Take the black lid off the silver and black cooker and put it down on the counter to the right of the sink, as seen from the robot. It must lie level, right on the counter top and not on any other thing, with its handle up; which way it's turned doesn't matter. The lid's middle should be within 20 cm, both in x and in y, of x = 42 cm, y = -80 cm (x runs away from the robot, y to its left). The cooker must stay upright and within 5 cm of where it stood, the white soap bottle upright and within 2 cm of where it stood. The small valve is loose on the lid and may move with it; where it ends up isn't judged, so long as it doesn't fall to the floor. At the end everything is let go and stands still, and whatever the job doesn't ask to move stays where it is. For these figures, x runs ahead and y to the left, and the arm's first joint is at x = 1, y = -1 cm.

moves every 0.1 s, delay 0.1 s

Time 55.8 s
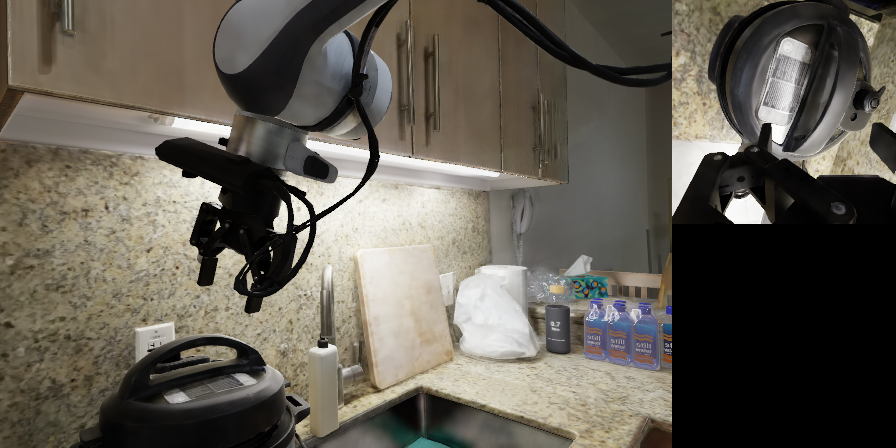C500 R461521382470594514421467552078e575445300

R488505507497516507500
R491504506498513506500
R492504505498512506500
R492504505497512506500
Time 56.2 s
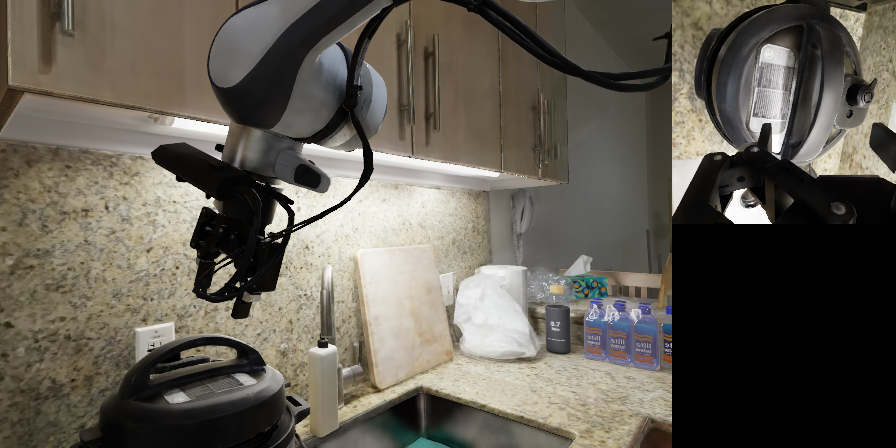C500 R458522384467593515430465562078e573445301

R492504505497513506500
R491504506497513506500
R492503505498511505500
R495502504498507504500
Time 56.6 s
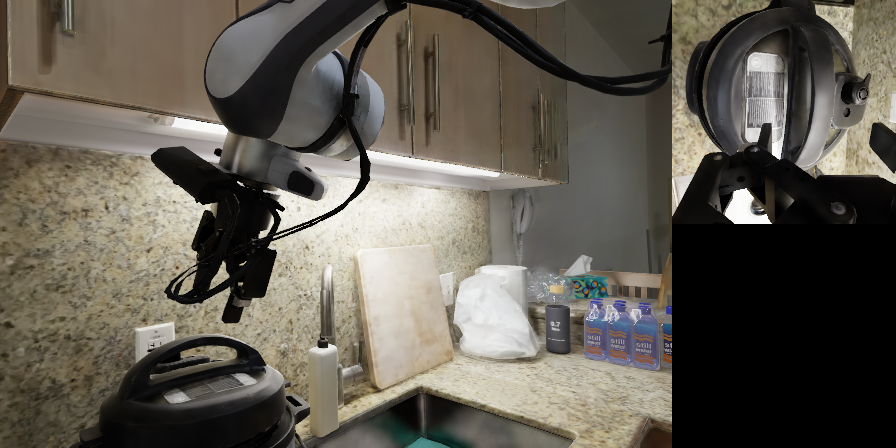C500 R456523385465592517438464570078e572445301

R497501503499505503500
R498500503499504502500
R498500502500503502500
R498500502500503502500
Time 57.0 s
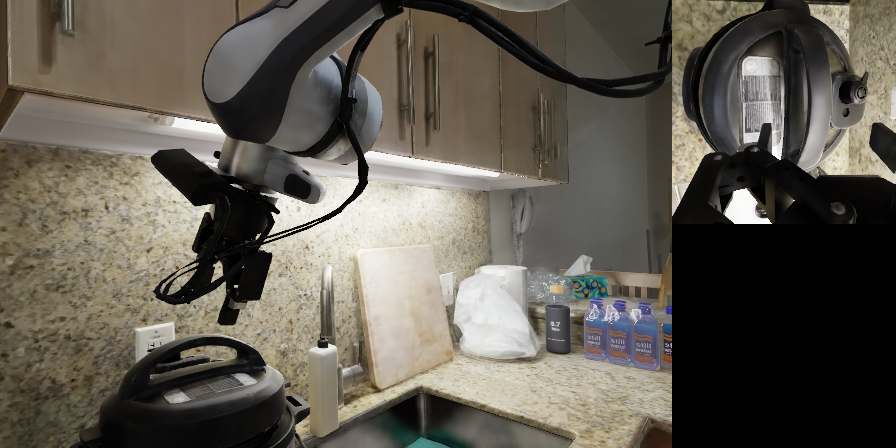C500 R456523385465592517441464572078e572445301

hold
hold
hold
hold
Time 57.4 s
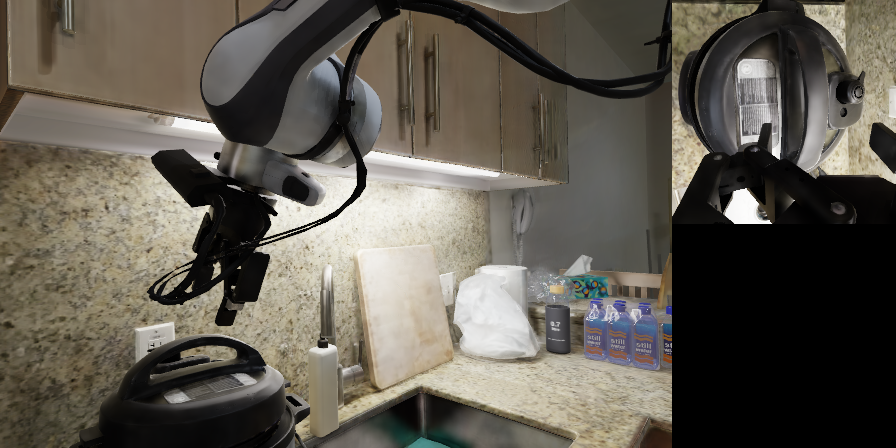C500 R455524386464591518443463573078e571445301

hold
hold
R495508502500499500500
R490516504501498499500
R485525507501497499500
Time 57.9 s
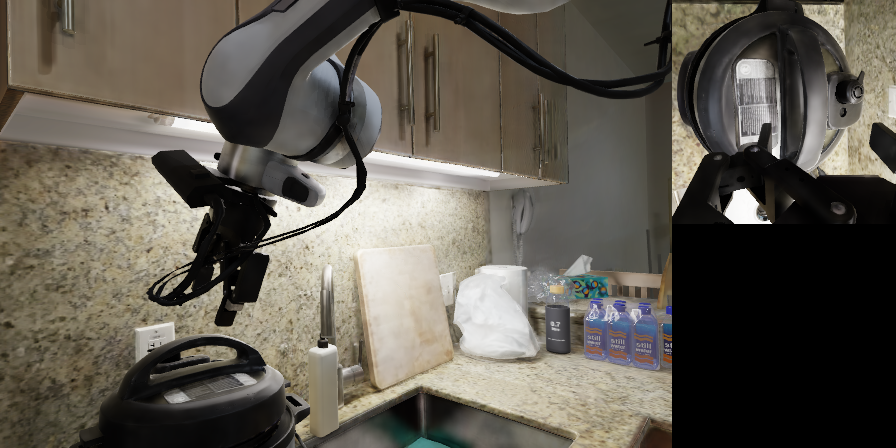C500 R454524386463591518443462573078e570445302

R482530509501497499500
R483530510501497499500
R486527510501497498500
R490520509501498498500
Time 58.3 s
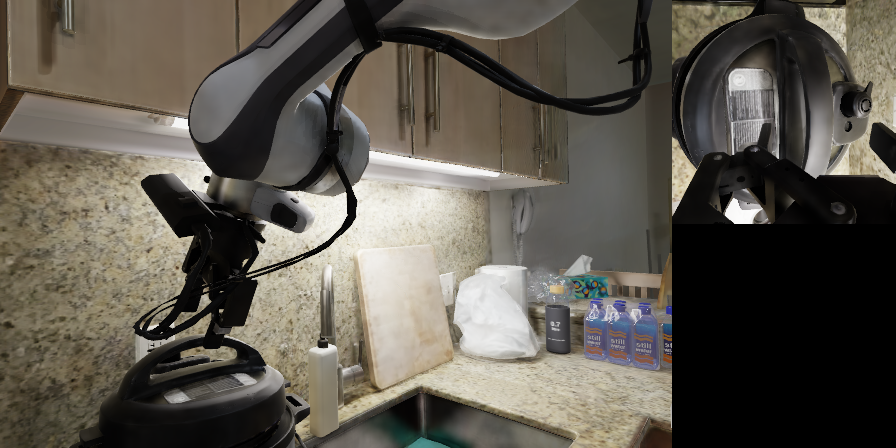C500 R450533387462591517442462572078e567445306

R492514508
R494508506
R495505505
R496502504501499498460
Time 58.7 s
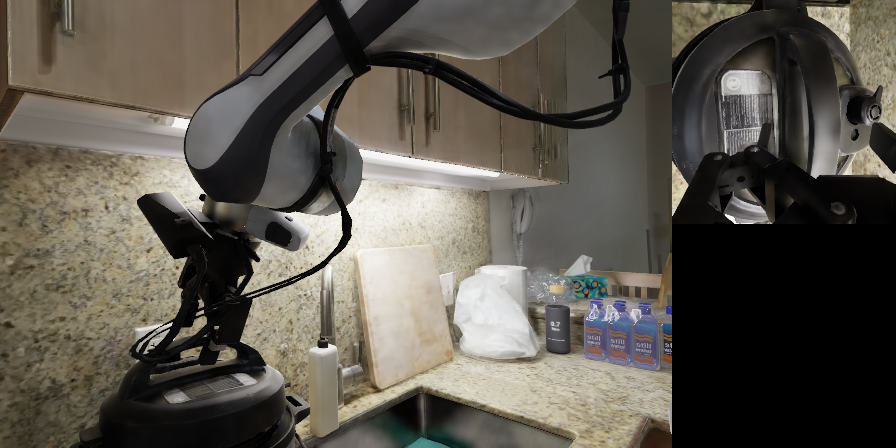C500 R449536388462591517442463572078e565445310

R497501504501499498460
R497501505502499498460
R497501505502499498460
R496501504501499499460
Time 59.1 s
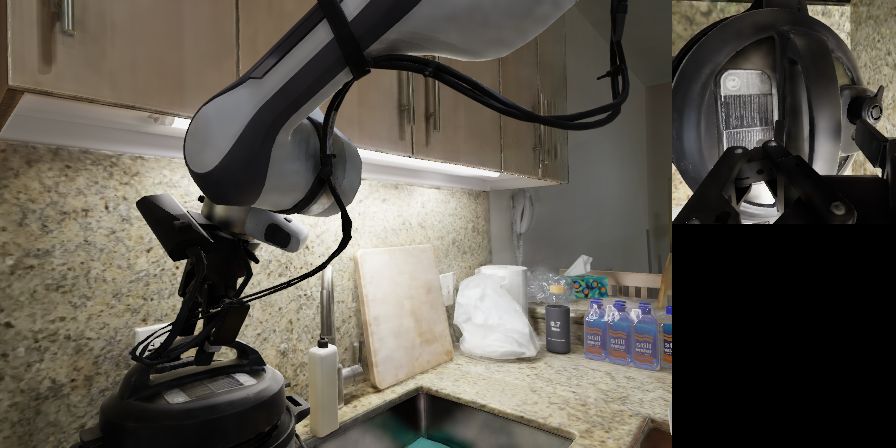C500 R449536388463591517441462572054e565445310

R496500503500499499460
R497500502500499500460
R499500501500499500466
R499499501500500500473
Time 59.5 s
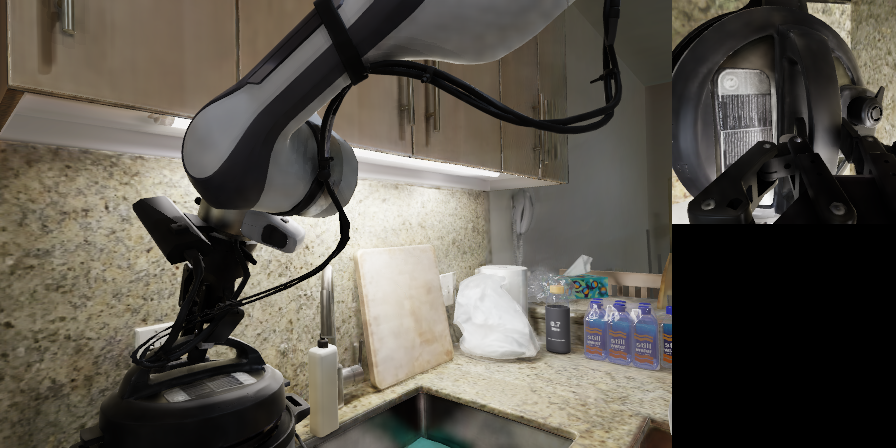C500 R448537389464591518440463571027e564445311

R499499500500500500473
R499499500500500500473
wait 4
R495497506
R490495511
R489489513
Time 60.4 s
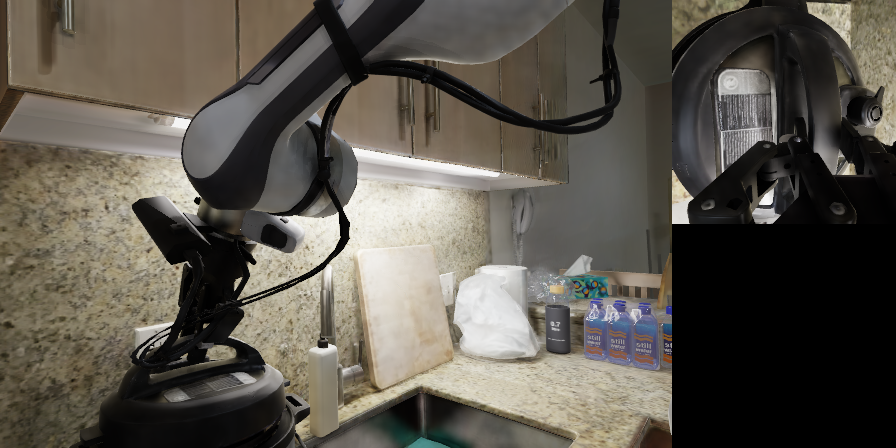C500 R448537389464592518440462571027e564445312

R489484513
R491478512
R492473512
R494468509
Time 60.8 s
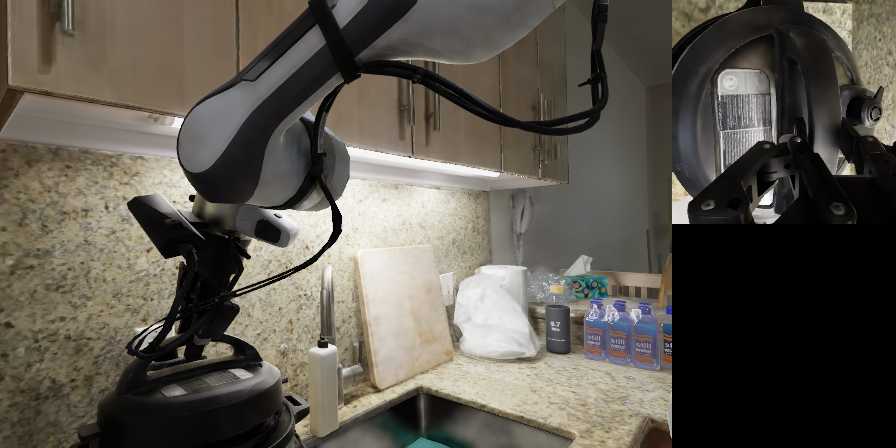C500 R447536390466592516440465572027e563445314

R497464506502500503490
R500470501
R502475498
R504479497
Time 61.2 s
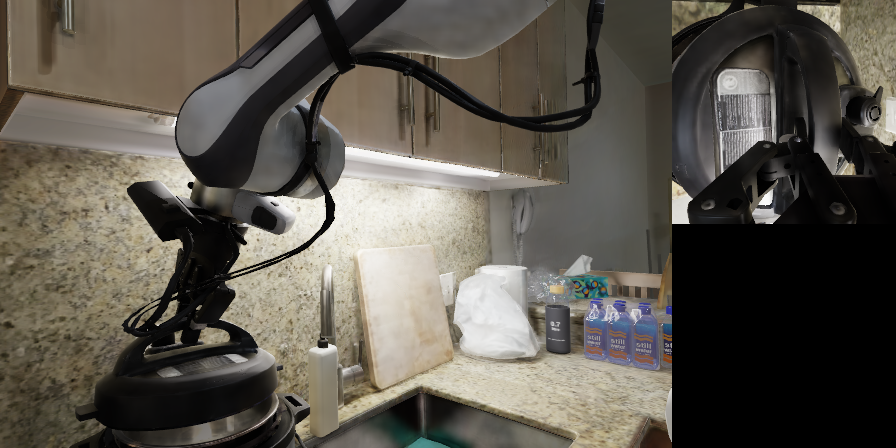C500 R445531392464592517441463572027e563445314

R504481497
R504481497
R504482497
R504486497
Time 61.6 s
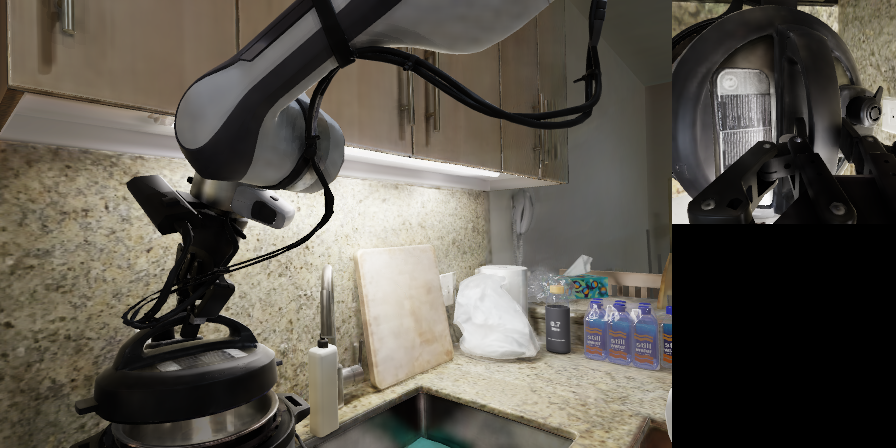C500 R445528392464592518441463571027e563445313

R503492496
R501498496
R500503497
R500505499
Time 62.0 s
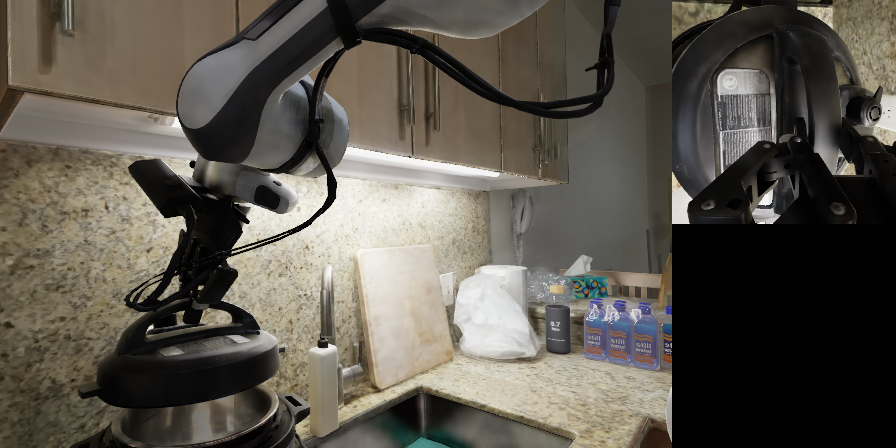C500 R446525392463591519441462571027e565445311

R500506499
R499505500
R498503500
R497501501
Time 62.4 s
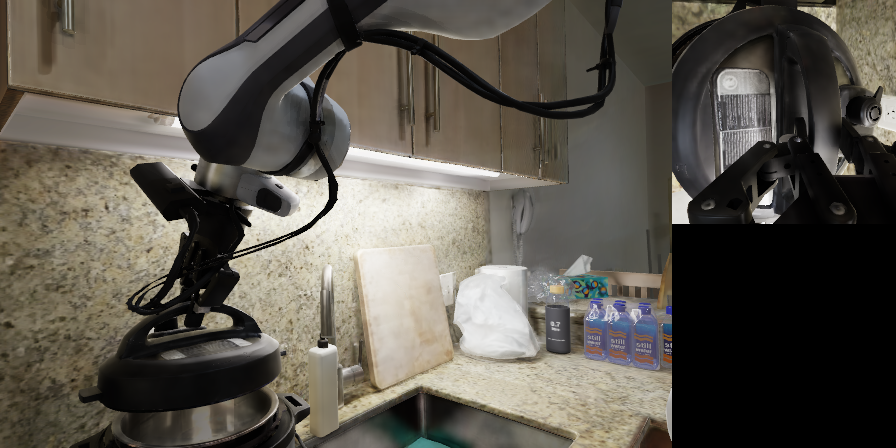C500 R447526391464592518440463571027e565445311

R497500501
R497500502
R497500502
R510500504500502500490
R523499506500504500490
R537499508500506500490
R549498508501507500490
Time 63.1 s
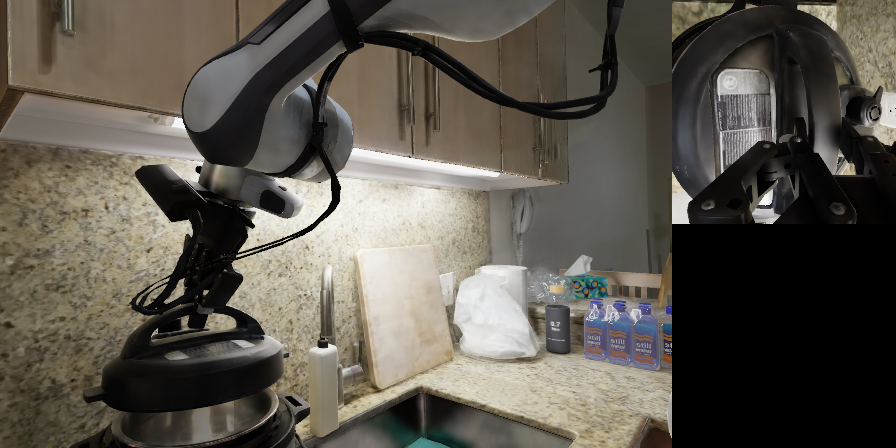C500 R449527393464592517443463573027e566445310

R555497507502508499490
R545496502502506499490
R545496501502506499490
R547497501502507499490
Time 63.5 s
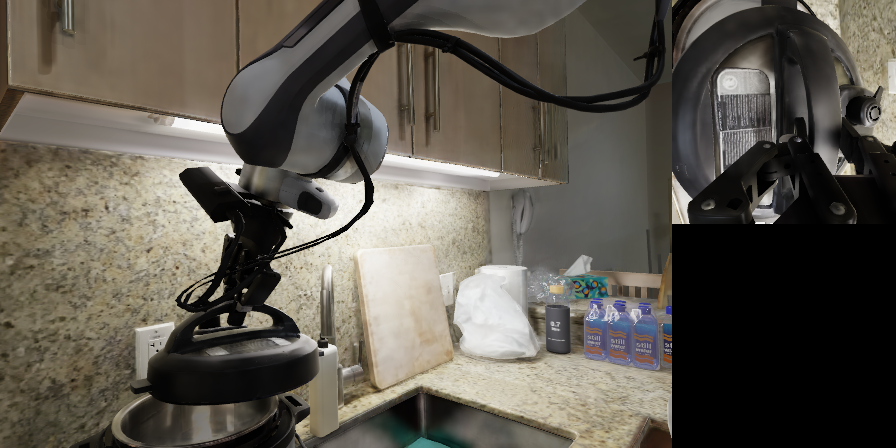C500 R460527397465591520447463576027e570445305

R552498504502507499490
R544498502501506499490
R545498504501506499490
R546498506501507499490
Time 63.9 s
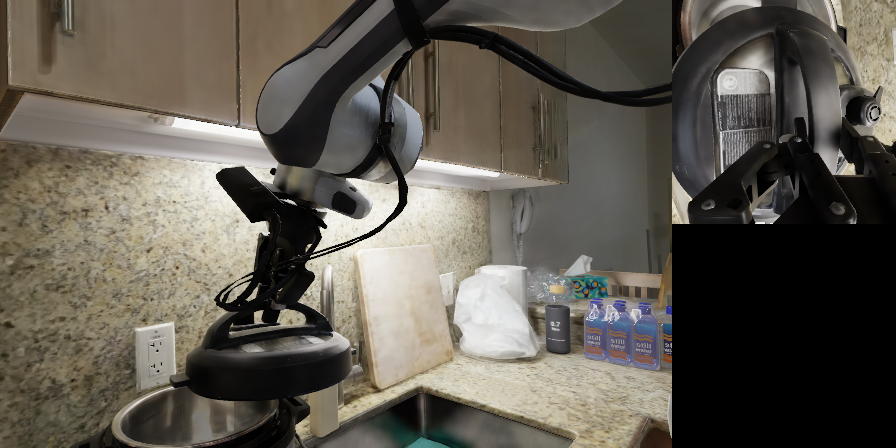C500 R472527399466591523452462579027e574446298

R551499509501508498490
R543499506501506498490
R545499508501506498490
R547499509500507498490
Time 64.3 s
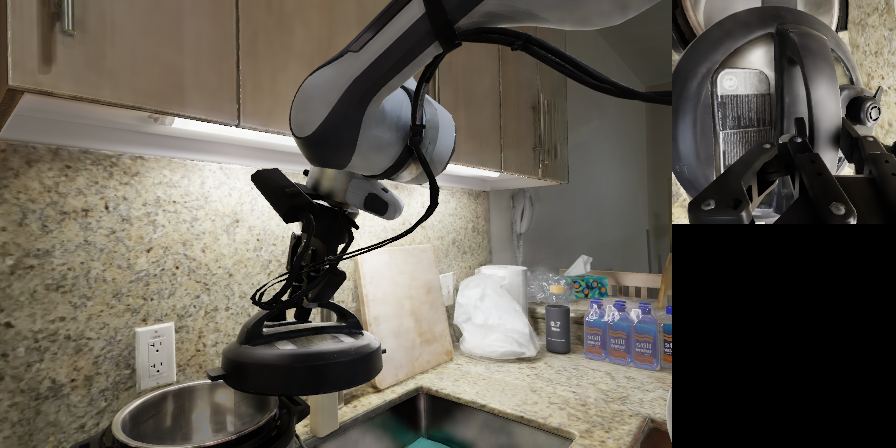C500 R484527403467591526458461582027e577447294

R551499512500508498490
R543499509500506498490
R543499510500506498490
R544500511500507498490
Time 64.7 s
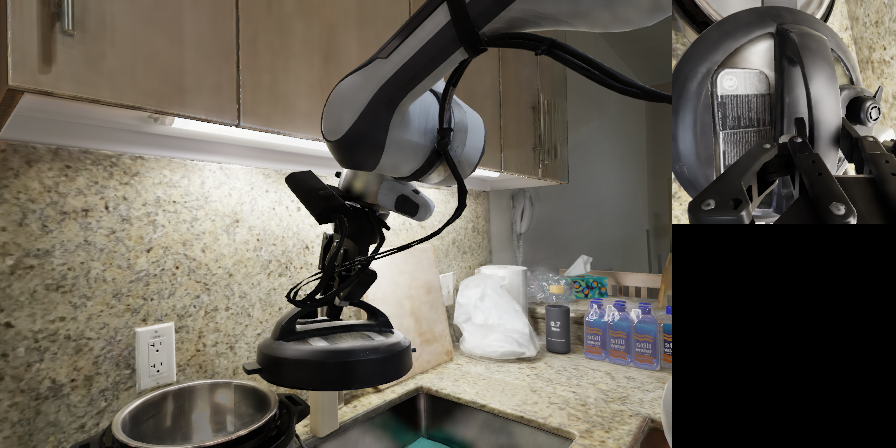C500 R494527407468590528463461584027e579448291

R549500514500507497490
R541500511500506497490
R543500512501506497490
R544500514501507497490
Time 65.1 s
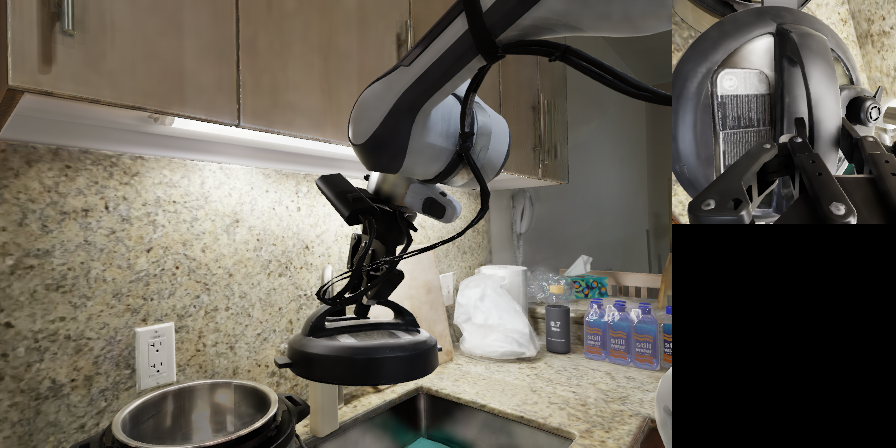C500 R506528413469590530470461587027e579449289

R548501517501507497490
R541500514501506496490
R542501516501506496490
R543501519501507496490
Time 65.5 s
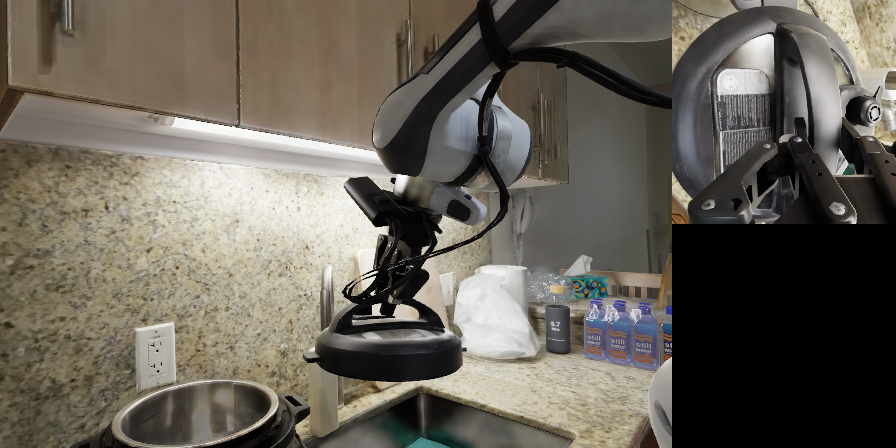C500 R516529418471590532476461589027e579449288

R547502522501508496490
R539502519501506495490
R539503522501506495490
R539504525501506495490
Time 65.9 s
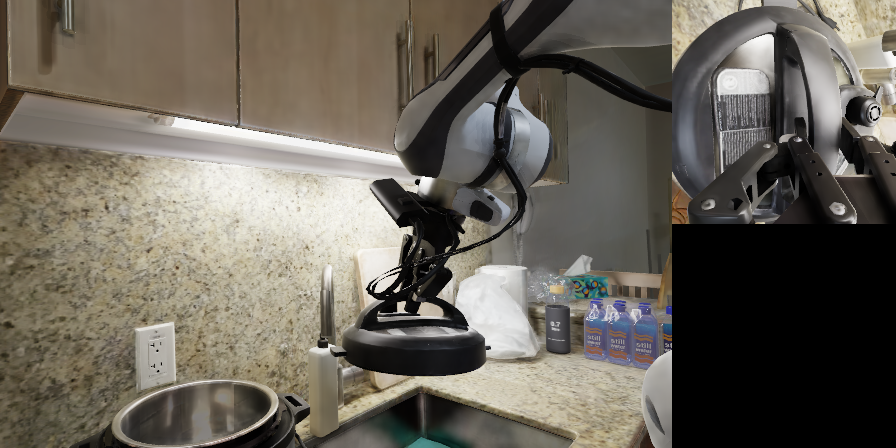C500 R527529423473590534482461590027e578449289

R542505530501507496490
R535503526501506496490
R536503529501506496490
R536502532501506496490
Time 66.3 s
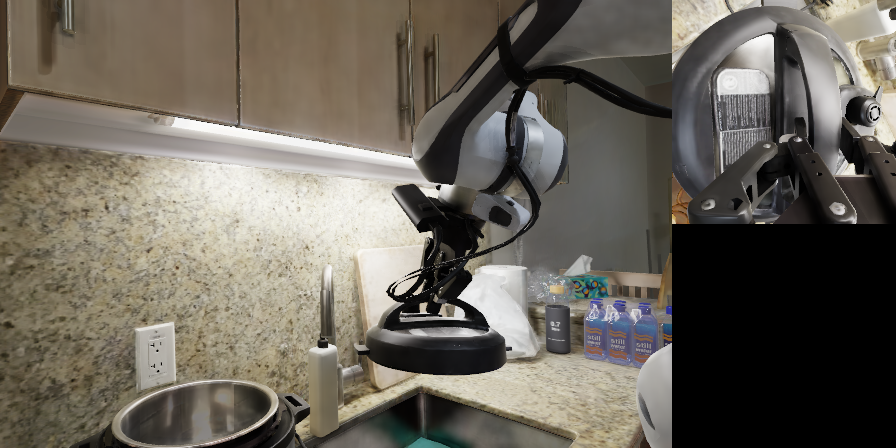C500 R536531429475590536488460591027e577448292

R539502536501507496490
R532501531501505496490
R533502532500506495490
R534502534500506495490
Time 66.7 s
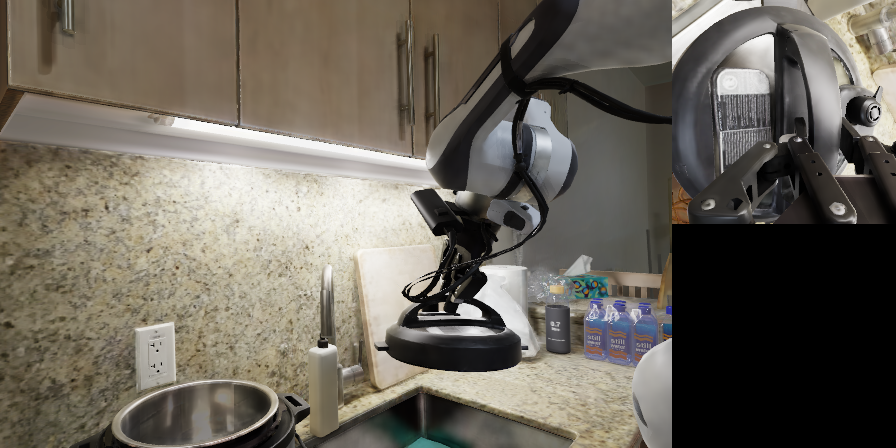C500 R546532436478590538494460591027e576446297

R538503537500507496490
R532502531500506496490
R534503532500506496490
R535503533500506496490
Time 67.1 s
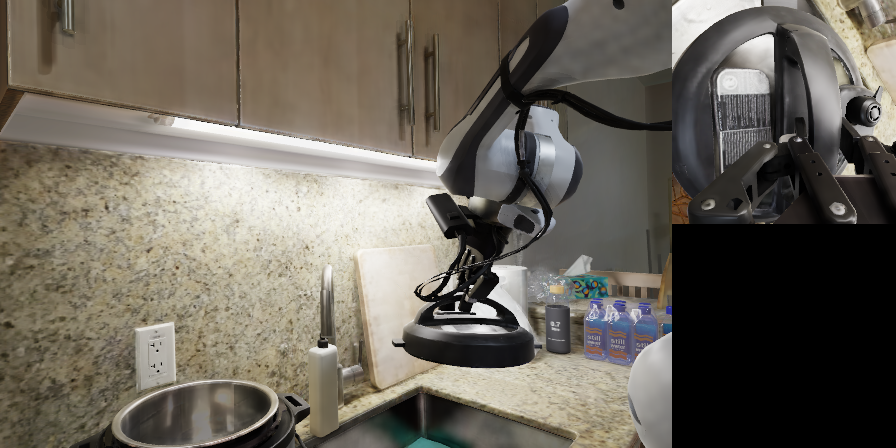C500 R555534444481590540500460591027e575445304

R538504536500506496490
R532503531500505496490
R533504532500505496490
R534504533500506496490
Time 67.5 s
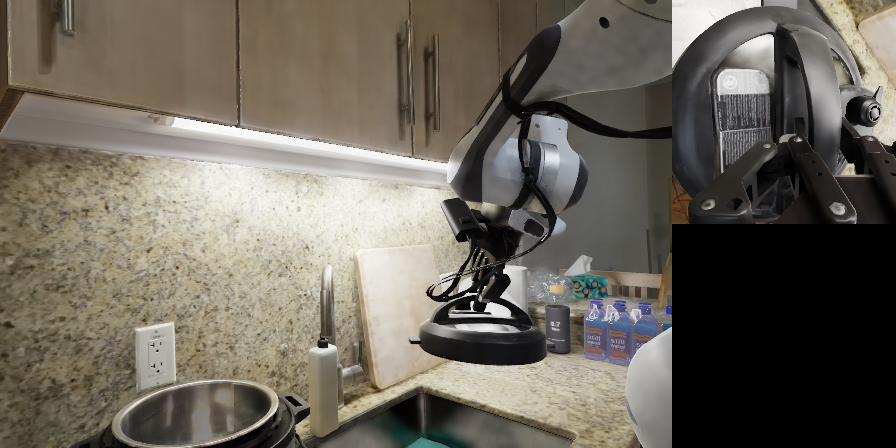C500 R564535451484590541506459591027e575444312

R537505536500506496490
R531504530500505496490
R532505532499505496490
R533506533499506497490
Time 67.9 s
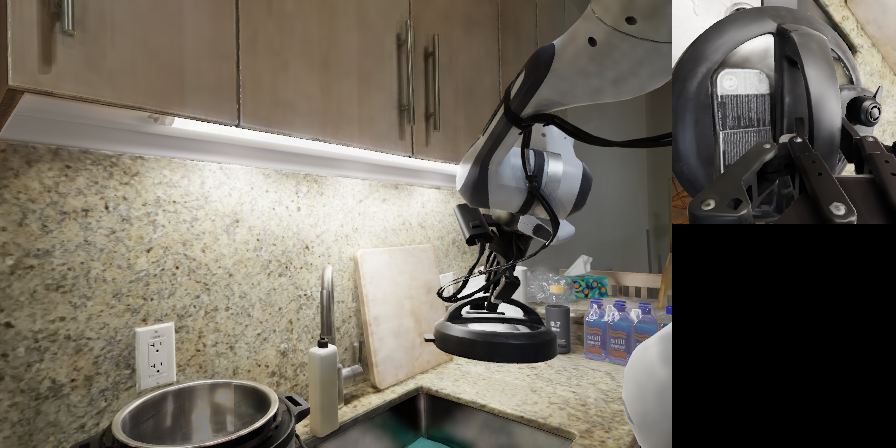C500 R572537459487590542512459590027e575444320

R537506536500507497490
R531504530500505497490
R532506531500506497490
R532507533499506497490
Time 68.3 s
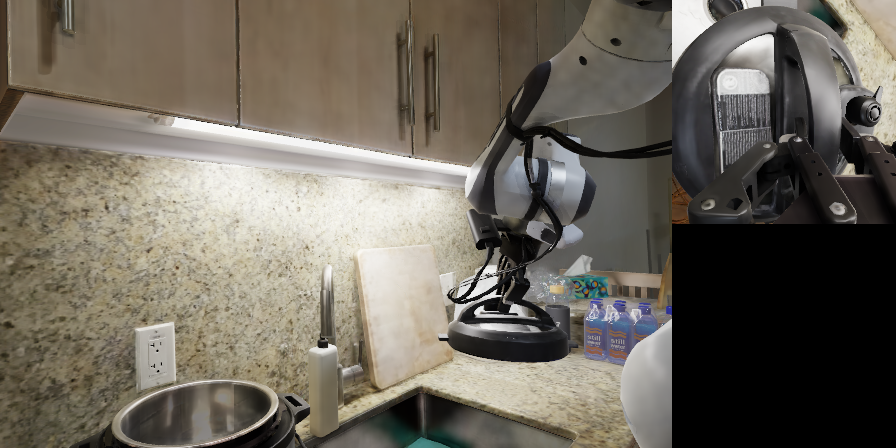C500 R581539466489590543516459590027e576445327

R535508536499507498490
R529506530499506498490
R530507532500507498490
R531508533500507498490
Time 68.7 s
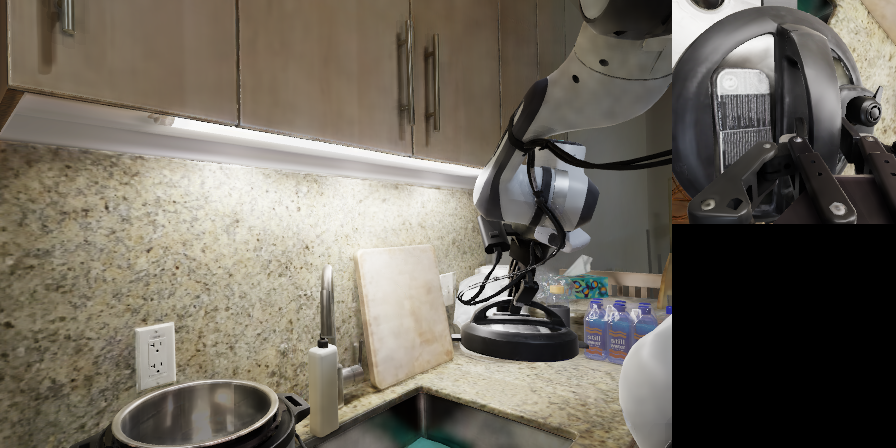C500 R591542474493590544521459588027e577446336

R534509536500508499490
R527508530500507499490
R528509532500508499490
R529511534500508500490
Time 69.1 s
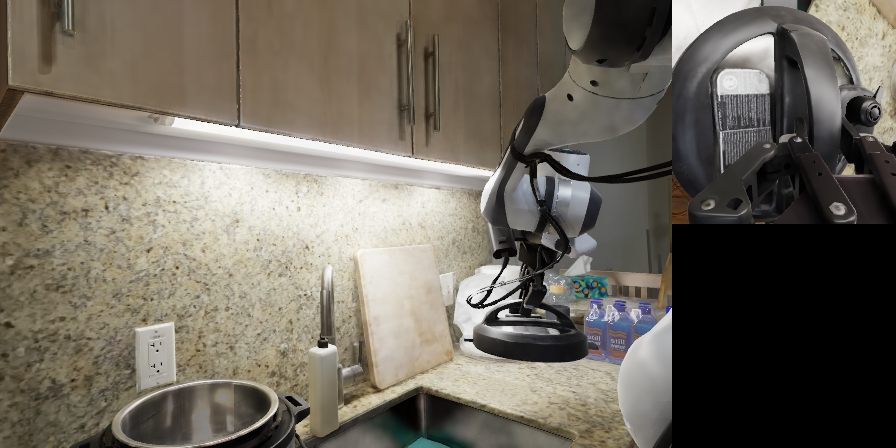C500 R599544481496590544526458587027e578449344

R532512537500509500490
R526509531500507500490
R528512532500508500490
R528513533500508501490
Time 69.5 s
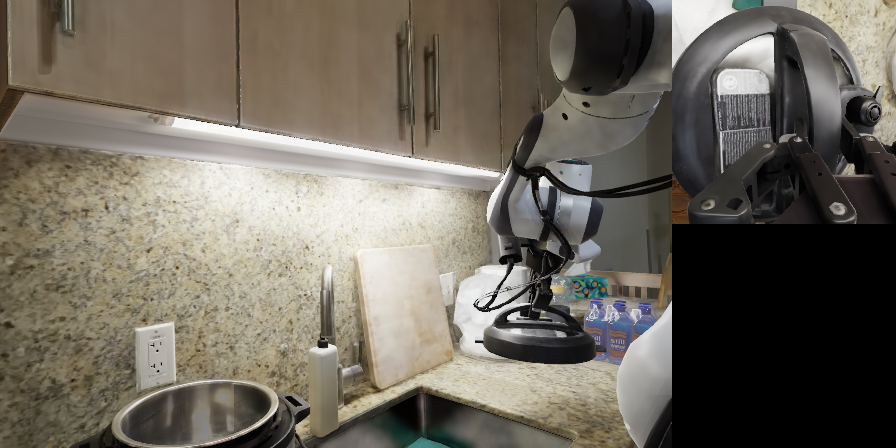C500 R608548489500590544531458585027e579453353

R531515536500509501490
R525512531500507501490
R526516531500508501490
R526519532500508501490
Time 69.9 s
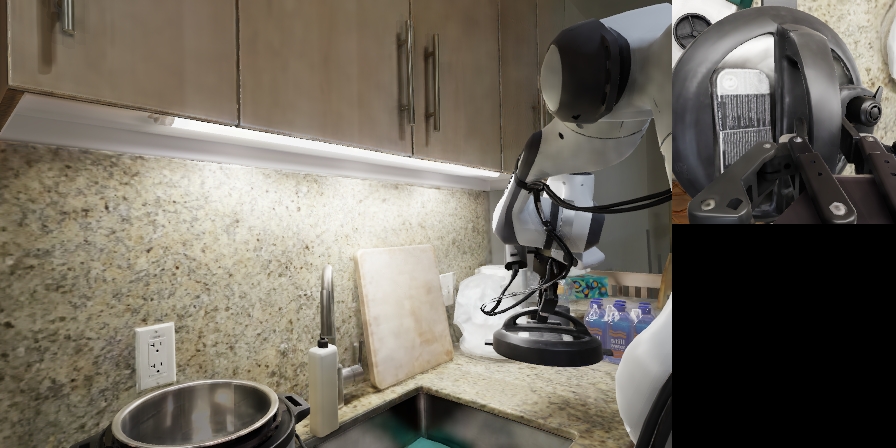C500 R616552496503589545537457583027e581458361

R529522534500509501490
R523518529500507501490
R524522529500508501490
R524526529501508502490
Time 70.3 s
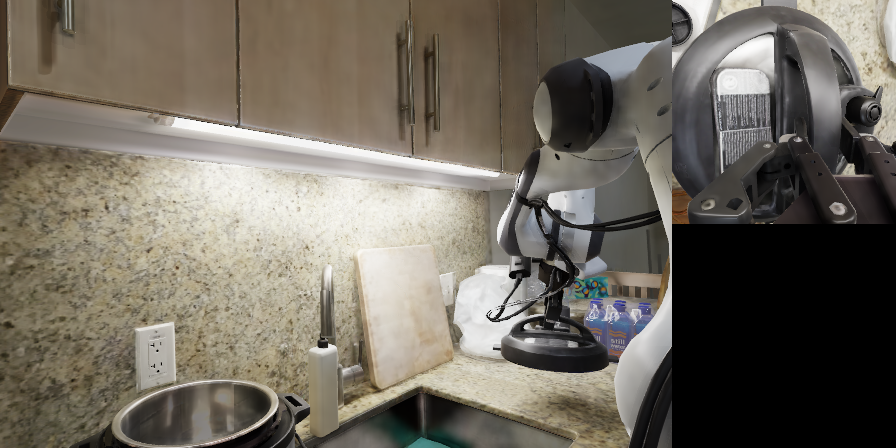C500 R623557502506590544541457581027e583463368

R526530531501509502490
R521525526501508502490
R520530525501506501490
R519534523501505501490
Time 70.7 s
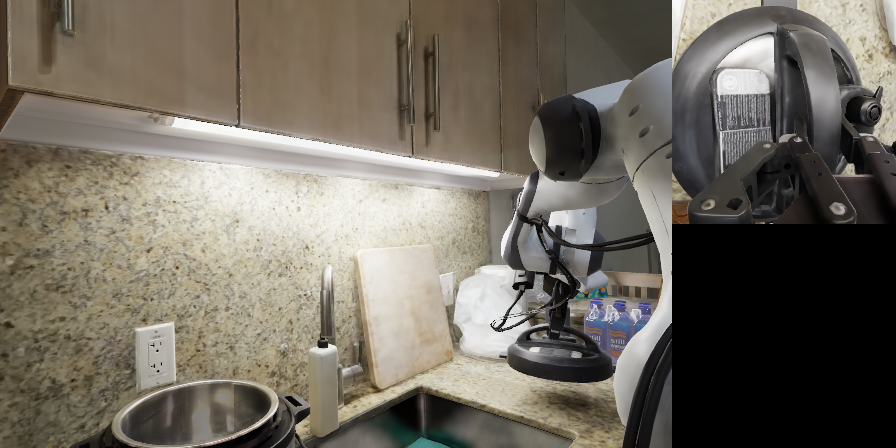C500 R629565508508589544546457578027e585470376

R518536522501504501490
R515531519501504501490
R512529517501503502490
R508525514501502502490
